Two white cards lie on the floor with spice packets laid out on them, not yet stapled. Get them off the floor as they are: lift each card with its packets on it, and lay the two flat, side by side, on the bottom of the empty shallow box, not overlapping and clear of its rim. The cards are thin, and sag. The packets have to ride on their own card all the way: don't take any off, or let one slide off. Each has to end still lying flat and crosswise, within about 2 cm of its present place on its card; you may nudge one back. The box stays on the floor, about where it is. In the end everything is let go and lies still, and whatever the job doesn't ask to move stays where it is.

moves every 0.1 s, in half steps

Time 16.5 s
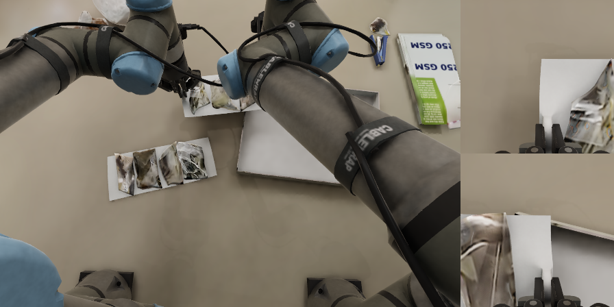C574 R525656347500600500599500512009 L464654340500600500599500511009

R534500494500504500492 L530500500
R534500494500504500492 L530500500500504500491
R535498492 L530500500
R535498492500504500492 L530502500500504502491
R534498494 L530500500
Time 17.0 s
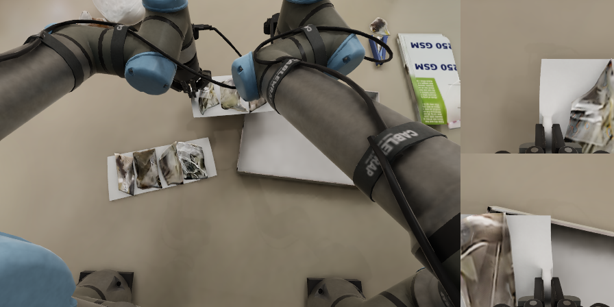C574 R532656346499600500600501509009 L471654340500600500600500509009

R535498492500504500492 L530500500500504502491
R535498492 L530500500
R535498492500504500492 L530502502500504500491
R534500494500504498492 L530500502
R535500492 L530500500500504500491
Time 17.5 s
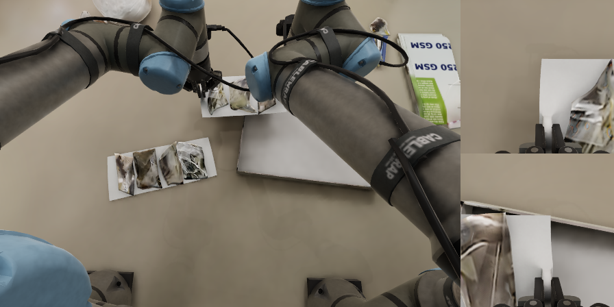C574 R540656344500600500600500507009 L478654340500600500600500506009

R537500492500504498492 L530500500
R535498492 L530502500500504500491
R535498492500504500492 L530500500
R535498492 L530500500500504500491
R535500492500504500492 L530500500
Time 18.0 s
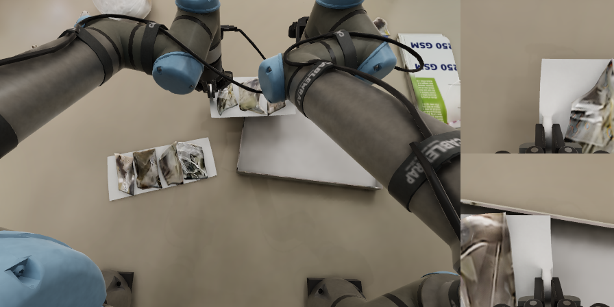C574 R547655342500600500600500504009 L485654340500600500600500504009

R535500492 L530502500500504500491
R535500492500504500492 L530500500
R535498492500504500492 L530500500498504502491
R535498492 L530500500
R535498492500504500492 L530502500500504502491
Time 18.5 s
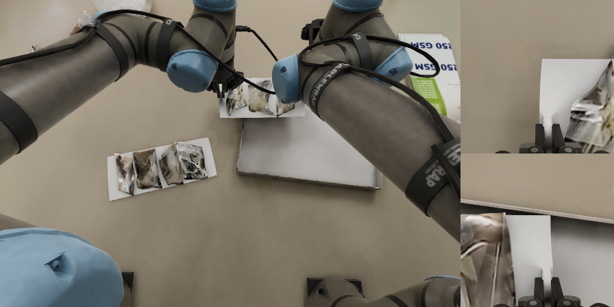C574 R554655341500600500600500502009 L492654340500600499600500501009

R535500492 L528502500
R535500492502504500492 L530500502500504500491
R535500492502504498492 L530500502
R537498492 L530500500500504500491
R534498494500504498492 L530502500
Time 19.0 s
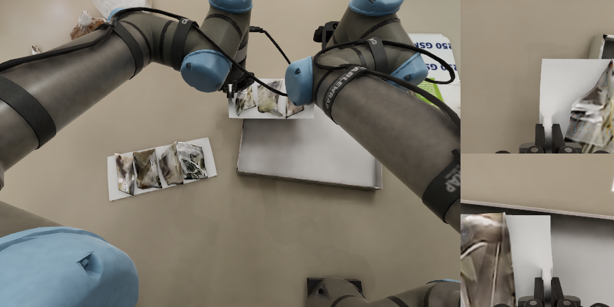C574 R561655339500600500600500499009 L500654339500600500600500499009

R537500492 L530500500500504500491
R537500492500504500492 L530500502
R537500492 L530500500500504502491
R535498492500504500492 L530502500
R535500492 L530502500500504502491
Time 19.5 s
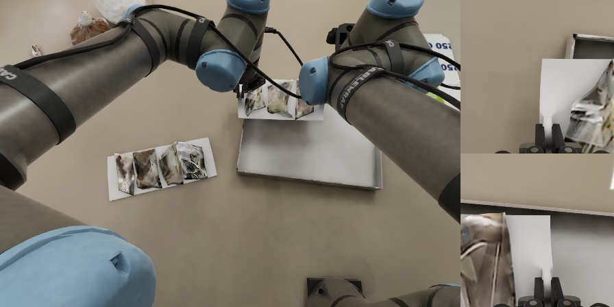C574 R569656337500600500600500497009 L507654339500600500600500496009

R535498492500504500492 L530502500
R535500492500504500492 L530500500500504500491
R535498492 L530500500
R535500492500504500492 L530500500500504500491
R535498492 L532502500
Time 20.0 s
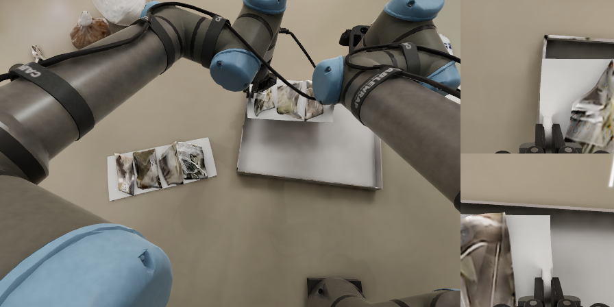C574 R576655336499600500600501494009 L514654339500600500600500493009

R535500490500504498492 L530502500500504500491
R535498492500504498492 L530502500
R535500492 L530502500500504500491
R537500492500504500492 L532502500
R535500492 L532502500500504502491
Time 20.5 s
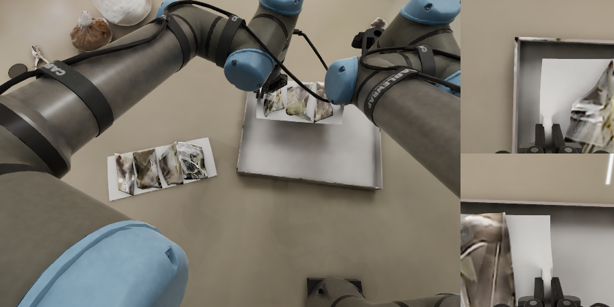C574 R582656334500600500600500492009 L521655339501600500600499491009

R535500492500504500492 L530502500
R535500492 L530502502500504502491
R535500492500504500492 L530502500
R533506492 L528508502498504500491
R531512492500504500492 L526514500
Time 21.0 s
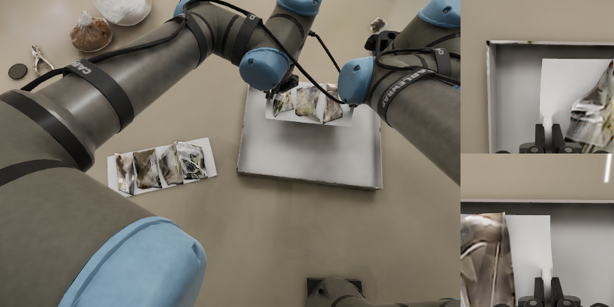C574 R590656332499600500599501489009 L529655339500600500599500488009

R524520493 L520520501
R520524495 L516522499500502502491
R512520497500502498492 L508518500
R510518497 L506518500
R508520498 L502518502
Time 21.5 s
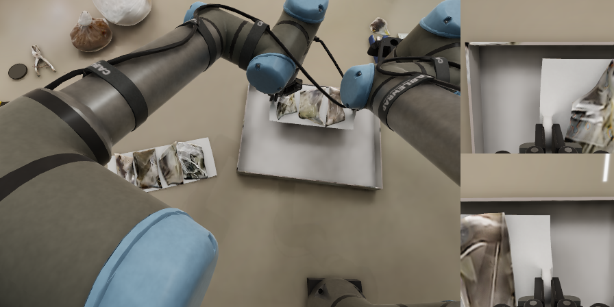C574 R593660331500600500599500487009 L532659339500600499599500487009

R506522498 L502522502
R506520498 L500522500
R506518498 L500520500
R504514498 L500514500
R504512498 L500514500
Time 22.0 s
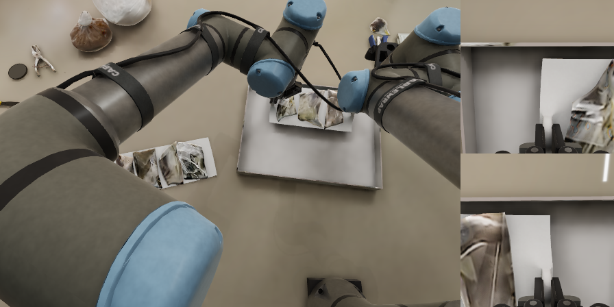C574 R594664331500600500599500487009 L533663339500600499599500487009

R502512498 L500512500
R502514500 L500514500
R502514500 L498514498
R500512500 L498514498
R500510498 L498512498
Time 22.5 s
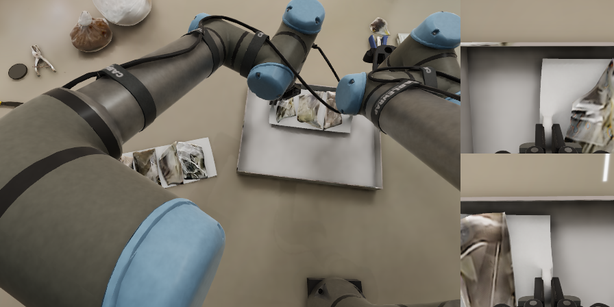C574 R594666331500600500599500487009 L533665339500600499599500487009

R500508498 L500510500
R500508500 L500510500
R500508500 L500508500
R500508500 L500506500
R500508500 L500506500
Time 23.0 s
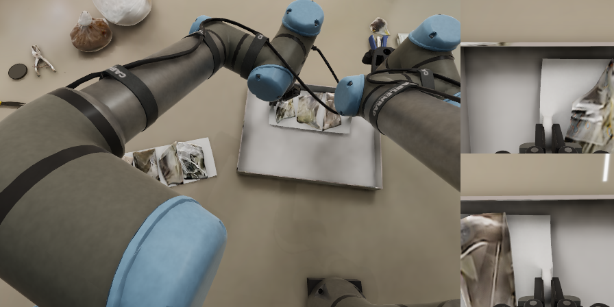C574 R594668331500600500599500487009 L533667339500600499599500487009

R500508500 L500508500
R500508500 L500510498
R500506498 L500508498
R498508498 L500508498
R498508500 L500508498
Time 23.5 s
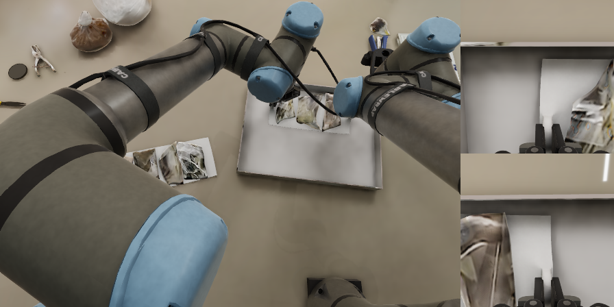C574 R594669331500600500599500487009 L533668339500600499599500487009

R498508500 L498510500
R500506500 L498510500
R500504500 L500508500
L500504498
hold
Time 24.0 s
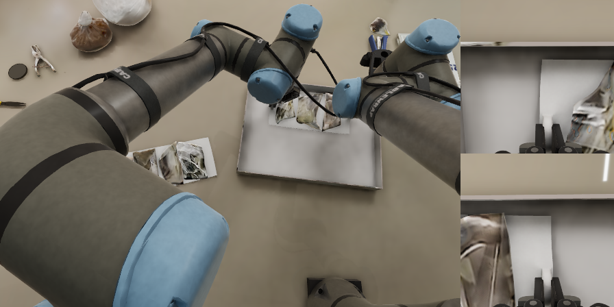C574 R594670331500600500599500487009 L533669339500600499599500487009

hold
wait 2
R500502500500500500514 L498502500500500500514
R500500500500500500508 L498502500500500500508
R500500500500500500508 L500500500500500500508
hold
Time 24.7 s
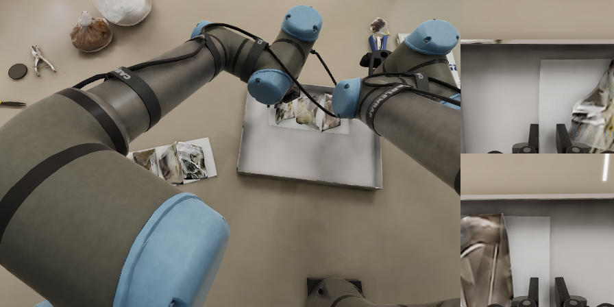C574 R594670331500600500599500487017 L533669339499600499599501487019

hold
hold
hold
hold
hold
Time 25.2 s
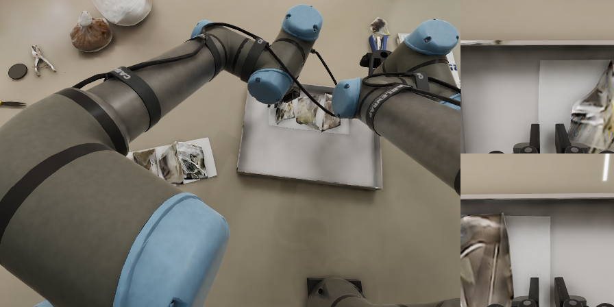C574 R594670331500600500599500487017 L533669339499600499599500487017

hold
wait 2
R500488500 L500488500
R500476500 L500476500
R500466502 L498466500
R500466502 L500464500
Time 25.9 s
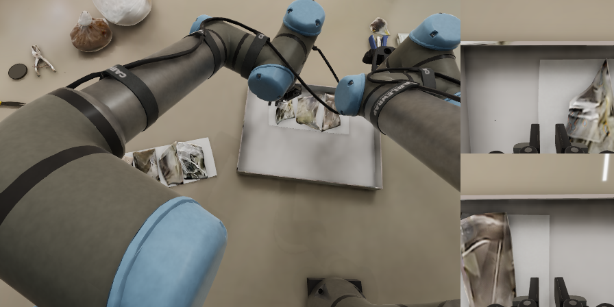C574 R594666331500600500599500487017 L533665339499600499599500487017

R500466502 L500464500
R500466500 L500464500
R500468500 L500464500
R498468496 L498464496
R498468494 L498464494
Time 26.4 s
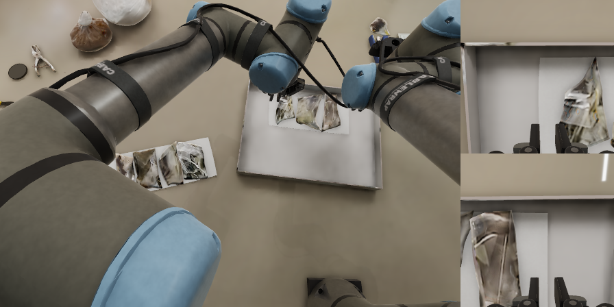C574 R594659331500600500599500487017 L533658339499600499599500487017

R499468490 L499464490
R499468490 L499466488
R497468490 L499466488
R497470490 L499466488
R497470492 L499468488
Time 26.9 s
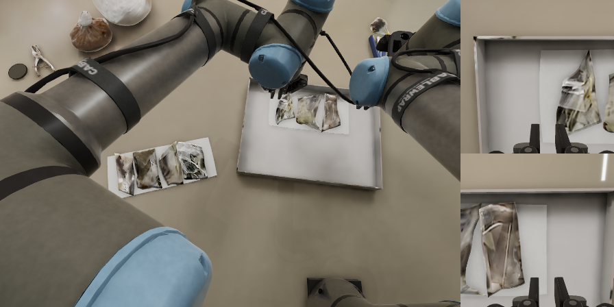C574 R594651328500600500599500487017 L532651337499600499599500487017

R498470492 L501466488
R498480496 L500478492
R498490498 L500488496
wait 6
L488498501
L449488509500498500500
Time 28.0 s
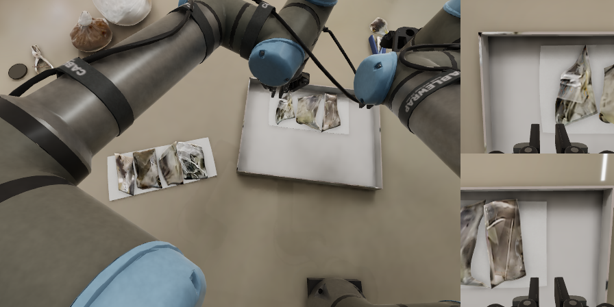C574 R593648327500600500599500487017 L531647335499600499599500487017

L391476519500494500500
L330466526502490498500
L285462517502488500500
L250460499500486500500
L229464469500484500500
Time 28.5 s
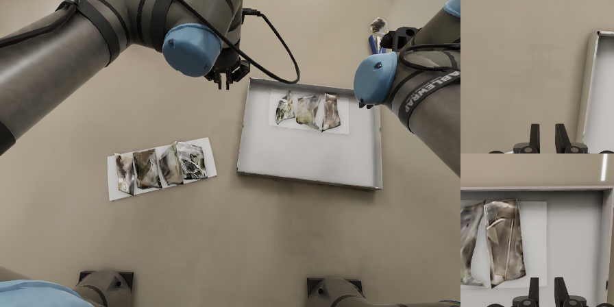C574 R593648327500600500599500487017 L488640337500600499600500495017

L219472439500484500500
L227486405502482500500
L247498376500482500500
L277514354500482500500
L312526340500482500500
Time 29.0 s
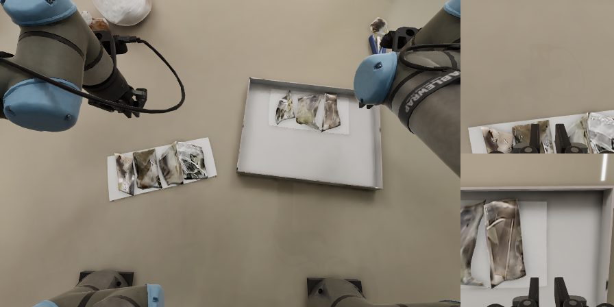C574 R593648327500600500599500487017 L435638316500600499600500508017

L348538338500482500500
L383546347500484500500
L416548365500488500500
L443546386500490500500
L463538416500492500500
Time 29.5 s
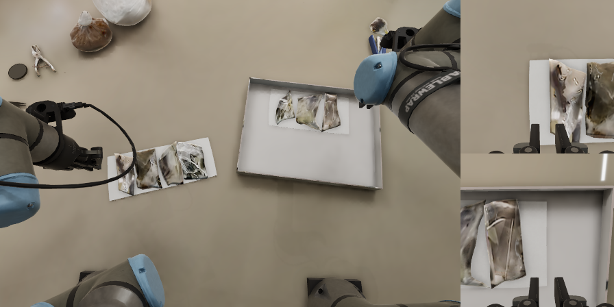C574 R593648327500600500599500487017 L409648281501600500598500520017

L479524449500494500500
L491510479
L496502496
hold
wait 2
R484502503
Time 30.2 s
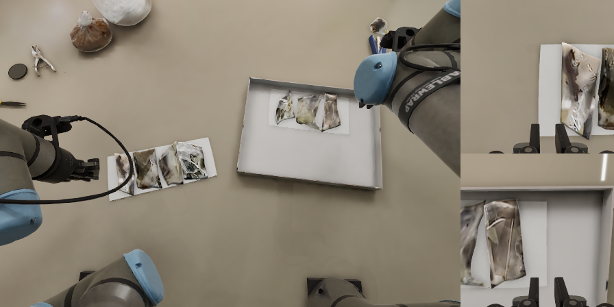C574 R593648327500600500599500487017 L407650276501600500598500521017

R439502506500496500500
R375504510500490500500
R309504504500484500500
R262504491500480500500
R230504465500476500500
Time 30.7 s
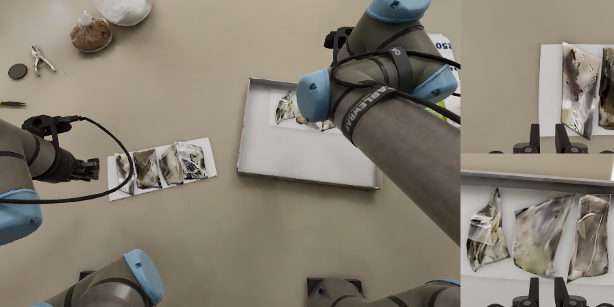C574 R557649328500600500600500497017 L407650276500600500598500521017

R217504436500476500500
R221504407500476500500
R241504386500476500500
R273504374500476500500
R315504376500480500500
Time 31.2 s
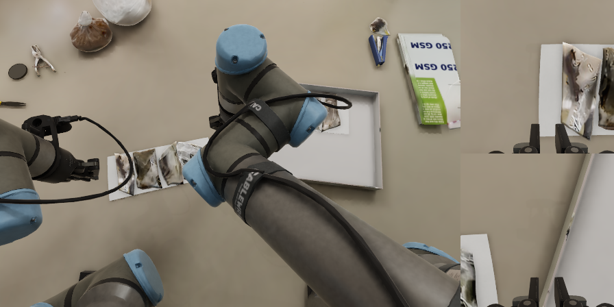C574 R498650305500600500599500516017 L407650276500600500598500521017

R364502395500486500500
R418502431500492502500
R464500468
R493500492
hold
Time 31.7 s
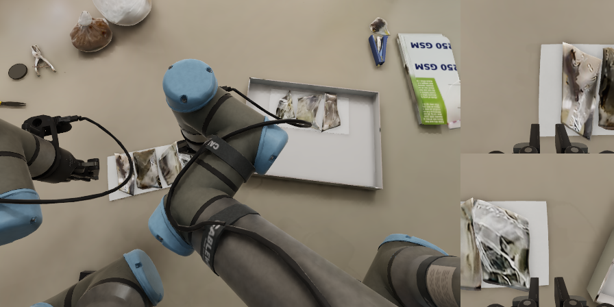C574 R484650293500600500598500521017 L407650276500600500598500521017

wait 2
R500512504 L500510502
R500522508 L498522506
R499532512 L500532508
R499534512 L500532508
R499534510 L502532508
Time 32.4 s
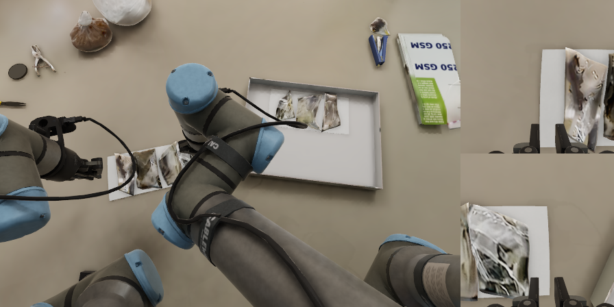C574 R483655295499600500598501521017 L406655278500600500598500522017

R499534510 L500530506
R500532508 L502532504
R500532508 L500530502
R500530504 L502530502
R500528504 L502526502
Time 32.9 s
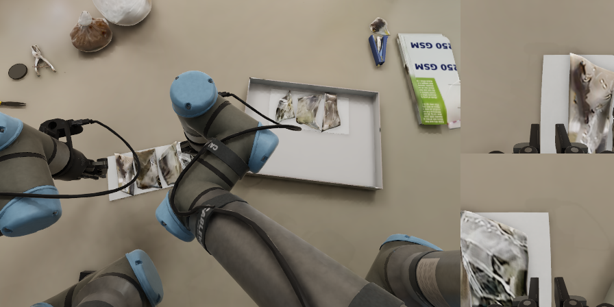C574 R483662297499600500598501521017 L406662280500600500598500522017

R500526504 L502524502
R502524504 L502522500
R502522502 L502520498
R502520500 L502518496
R502518500 L502516498
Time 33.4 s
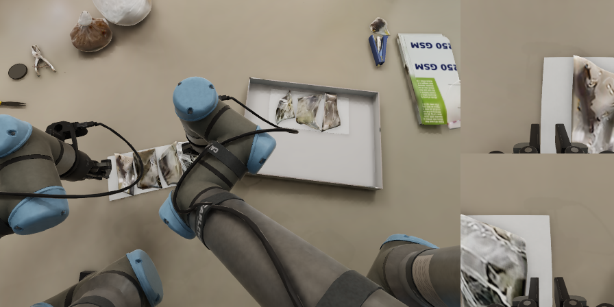C574 R483666297499600500598501521017 L406666280500600500598500522017

R502516500 L502516498
R500514500 L502514498
R500514500 L502512496
R502512500 L502512498
R502512500 L502512498
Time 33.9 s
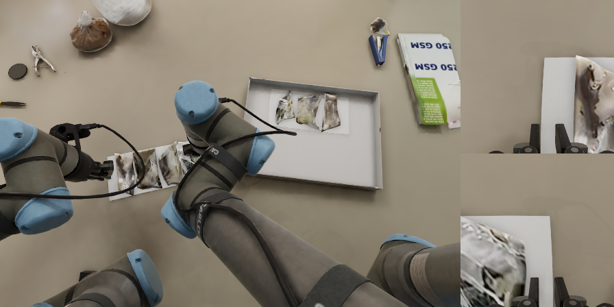C574 R483669297499600500598501521017 L406669280500600500598500522017

R500510500 L502510498
R500510500 L502508498
R502508500 L502508498
R502508500 L502508498
R502508500 L502508496
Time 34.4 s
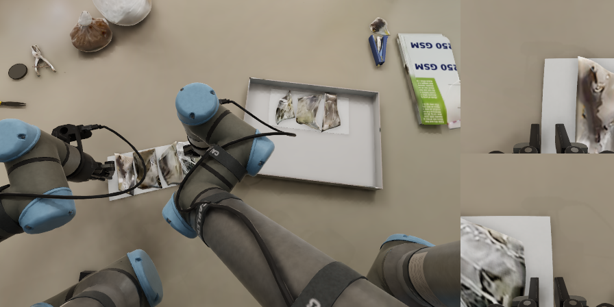C574 R483670297499600500598501521017 L406670280500600500598500522017

R500510500 L502506498
R500508500 L502506498
R500508500 L502506498
R502508500 L502508498
R502508500 L502508498
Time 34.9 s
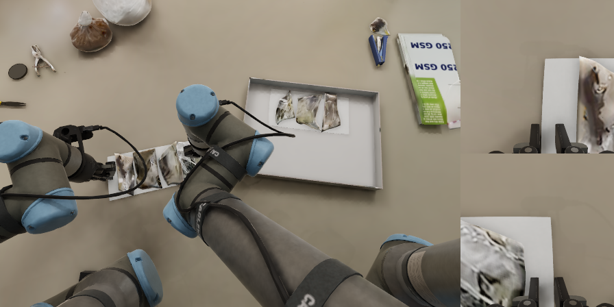C574 R483672297499600500598501521017 L406671280500600500598500522017

R502508500 L502508498
R500508500 L502506498
R500508500 L502506496
R500506500 L502504498
R502504500 L502504498
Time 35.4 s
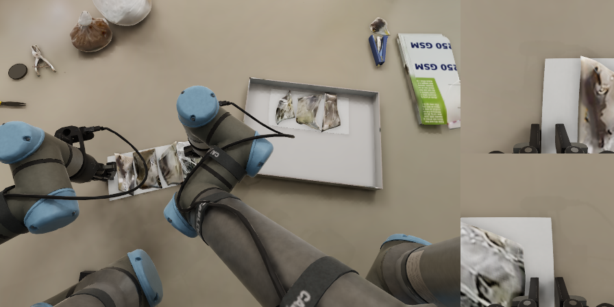C574 R483673297499600500598501521017 L406672280500600500598500522017

hold
hold
hold
hold
R500500500500500500483 L502500498500500500483
R500500500500500500483 L502500498500500500483
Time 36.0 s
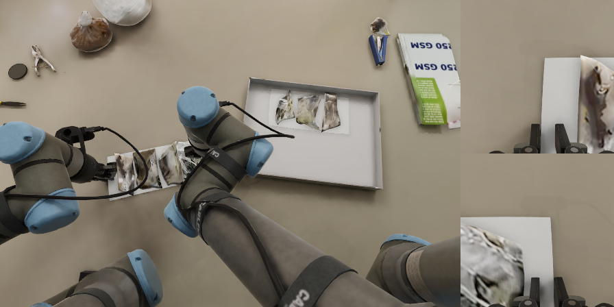C574 R483673297499600500598501521012 L406673280500600500598500521013

R500500500500500500485 L500500500500500500483
R500500500500500498492 L500500500500500500491
R500500500500500498492 L500500500500500500491
R500500500500500498492 L500500500500500502491
hold
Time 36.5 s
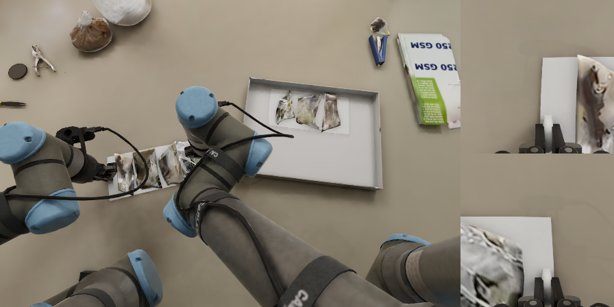C574 R483673297500600500598500521009 L406673280500600500598500521009

hold
hold
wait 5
R502488500 L500488500
R504476500 L502476500
R510468501 L508468502
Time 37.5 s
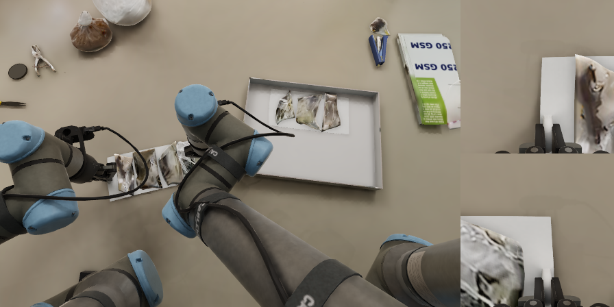C574 R483671297500600500598500521009 L407670279500600499598500522009

R516470501 L514468507
R520472501 L516470507
R522474499500502502492 L518472507500502500491
R524474499 L520474507
R528476500 L524474507502504500491
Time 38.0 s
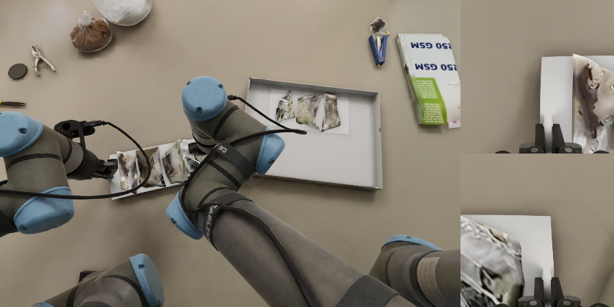C574 R487665297500600500598500521009 L411665280500600499598500521009

R528476500500502500492 L524474507
R526476500 L524474507
R526476500500504500492 L522474507500502500491
R526476500 L522474507
R526476498 L522474507
